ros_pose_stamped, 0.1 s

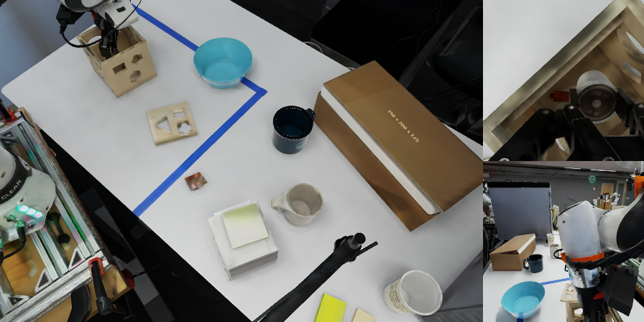R 373 267 93, -20 17 -96, 64 77 0, 42. Camera 219 -544 842, 28 36 -89, 79 -61 0
pose: {position: {x: 0.3729, y: 0.2671, z: 0.0931}, orientation: {x: -0.335, y: -0.933, z: -0.045, w: 0.126}}
gripper: {position: 0.0417}

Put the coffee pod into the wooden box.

pose: {position: {x: 0.3745, y: 0.2717, z: 0.0745}, orientation: {x: -0.340, y: -0.931, z: -0.045, w: 0.125}}
gripper: {position: 0.0016}
